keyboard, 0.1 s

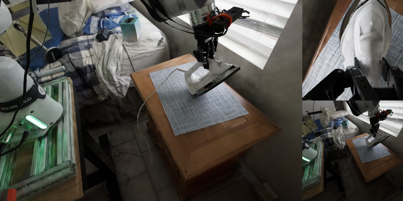R 190 387 530, 22 96 -20, -71 1 -71, 36. Camera 561, -9 73 67, 99 13 0

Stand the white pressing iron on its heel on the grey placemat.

> a6 r1 w6 k2 l2 x36
